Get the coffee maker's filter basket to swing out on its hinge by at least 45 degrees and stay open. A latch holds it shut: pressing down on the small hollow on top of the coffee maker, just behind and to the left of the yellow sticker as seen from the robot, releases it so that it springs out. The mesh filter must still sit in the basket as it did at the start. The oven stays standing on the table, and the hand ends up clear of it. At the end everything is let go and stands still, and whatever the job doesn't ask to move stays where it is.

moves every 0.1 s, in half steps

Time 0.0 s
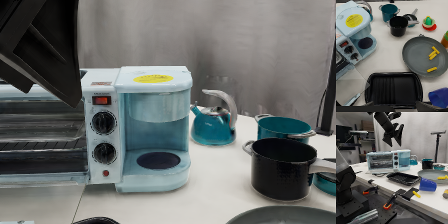C517 R476517322552565556574499433075

R500498528504496498460
R499496556506492497460
R495500582508488497460
R492512590506488499463
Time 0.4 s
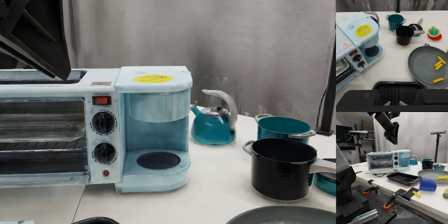C517 R476514331551559563577500437008

R490518587504490498484
R493516560
R495512562502494498500
R496510572504494498500
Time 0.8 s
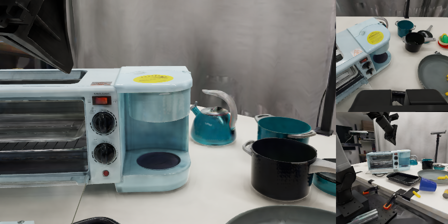C517 R475514345549554569581501442000

R494510588506492497500
R492518564500494500500
R495520562500494500500
R496516572504492496500
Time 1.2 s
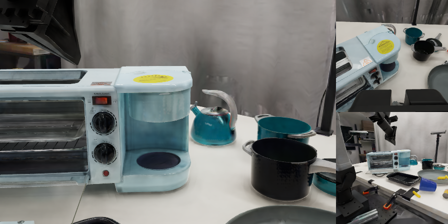C517 R474514355546551573584502445000

R494516588506490497500
R492524564500492500500
R496526564500492500500
R500522572502492496500
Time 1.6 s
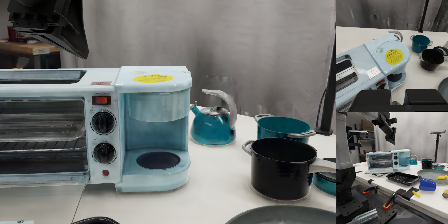C517 R474514366544546577586502449000

R499520586504488496500
R494526566500490498500
R499530556498490498500
R504526551498492498500
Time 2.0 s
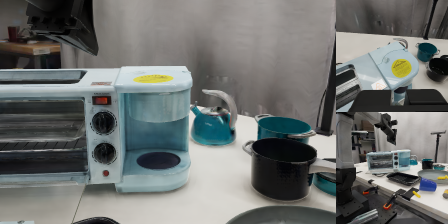C517 R475514376543541580587502452000

R504524551500490498500
R500528544498490498500
R497530538496490498500
R495530532496490498500
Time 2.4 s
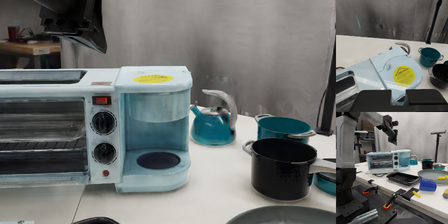C517 R477515382542539582588502453000

R493526530496490498500
R493526530496490500500
R495526530496492500500
R495528530496492500500
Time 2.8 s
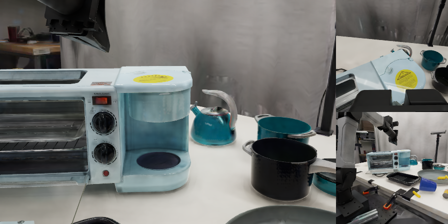C517 R478515385541537583589502455000

R494530524496492500500
R492530517494492499500
R491528513494494499500
R491528513494494499500
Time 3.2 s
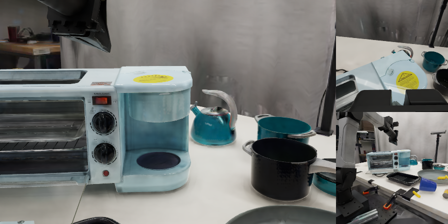C517 R478515386540537584590502456000

R493528511494494499500
R493530511494496499500
R493526509494496501500
R494516505
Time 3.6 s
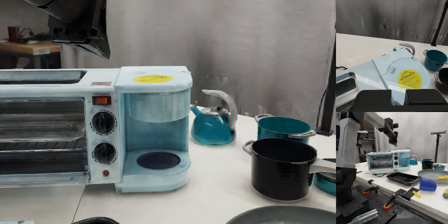C517 R477518387539539584590501457000

R498506502
hold
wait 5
R512500527
R521498556
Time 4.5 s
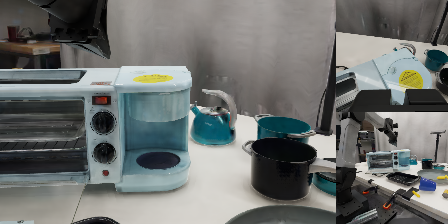C517 R478517390538539584591501458000

R528502571502500498500
R528514573
R528518575
R526516572
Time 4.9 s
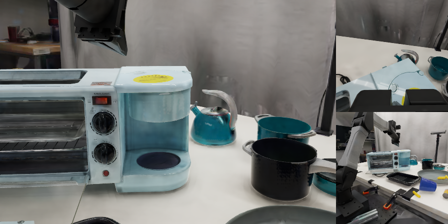C517 R483518403538538584591501458000

R524520566
R521524556502500498500
R518526544
R512534529
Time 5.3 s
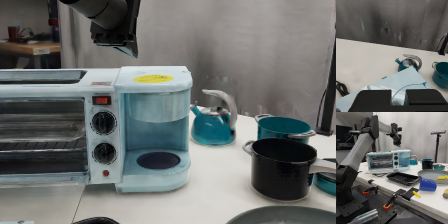C517 R487521412538537585591501459000

R506536519
R505536512
R505528512
R503528508
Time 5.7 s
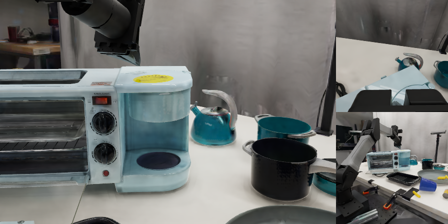C517 R487525414538537585591501459000

R501530506
R500532502
R498542500
R496552496492500503500
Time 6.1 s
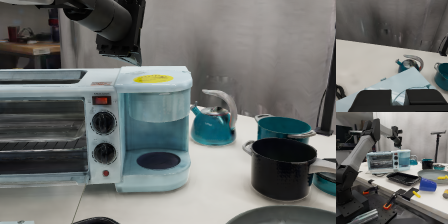C517 R488526415538535585591501459000

R496542496494500503500
R498534496
R498534496494500501500
R496532496494500501500
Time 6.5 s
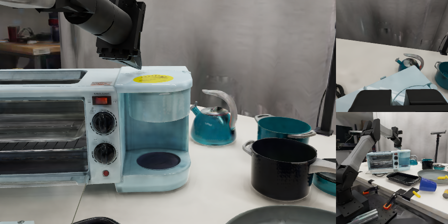C517 R488526415538535585591501459000

R496530496
R496530496
R496524496
R498516496
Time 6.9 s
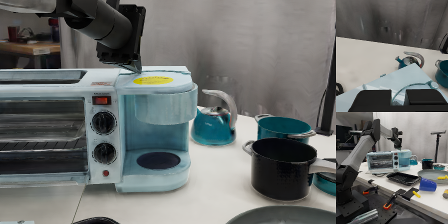C517 R488529415538536585591501459000

R498514496
R498514496
R498514496
R498512496
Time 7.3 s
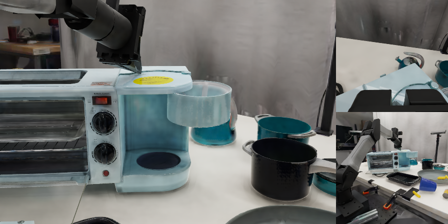C517 R488529415538536585591501459000

R498512496
R498512498
R498510498
R498510498
R498510498
R498510498
R498510498
R498508498
R498508500
R498506500
R498506500
R500506500
R500506500
R500506500
R500506500
R500506500
R500506500
R500506500
R500506500
R497476492500500502540
R493448483500500502540
R487412469502500500540
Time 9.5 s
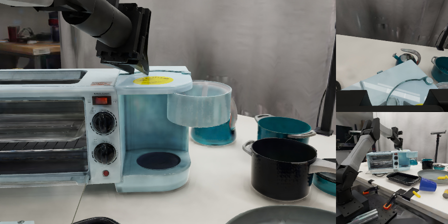C517 R488529411540541582590499456038

R471380463508496499540
R458350452514492497527
R470356471521494494514
R471332463527494492500
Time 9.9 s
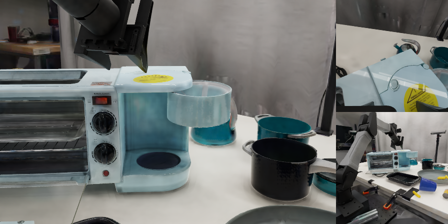C517 R482524403537549579591500458074

R488348477529498490500
R497364486529498490500
R504382498529500490500
R506398503527500490500
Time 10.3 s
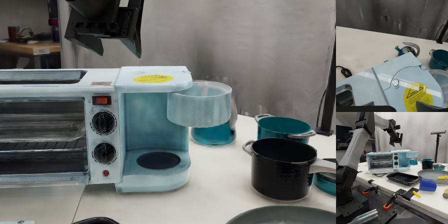C517 R481519400536548580591500459074

R508402503525500490500
R508396503527500490500
R506400501525500492500
R506418501519500494500
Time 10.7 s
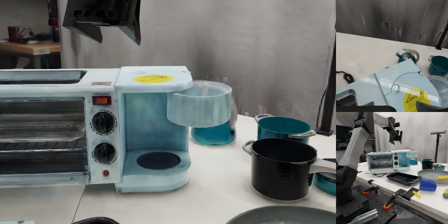C517 R480511401537542583591500459074

R506448501512500495500
R506478503506500499500
R504502502
R504508502
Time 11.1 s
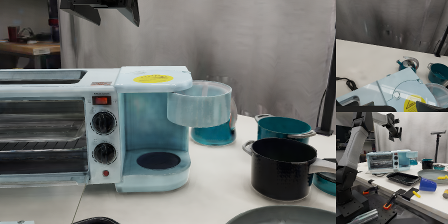C517 R480505401537537585592501460074

R504508502
R504512502
R504514500
R504516500
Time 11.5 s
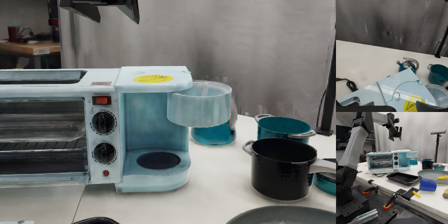C517 R480504401537536585592501460074

R504514502
R504514502
R504512502
R504514502
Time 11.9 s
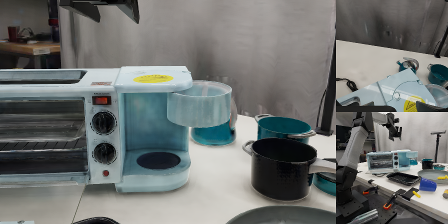C517 R480504401537537585592501460074

R504516502
R504514502
R502510502
R500506500
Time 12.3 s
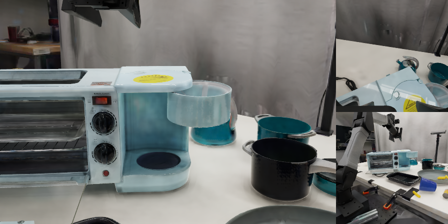C517 R481506401537538585591501460074

hold
hold
hold
hold
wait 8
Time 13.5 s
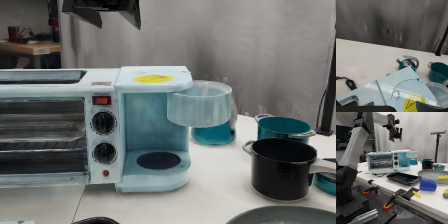C517 R481507401537538585591501460074

hold
hold
hold
hold
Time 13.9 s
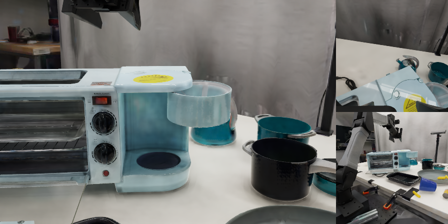C517 R481507401537538585591501460074

done
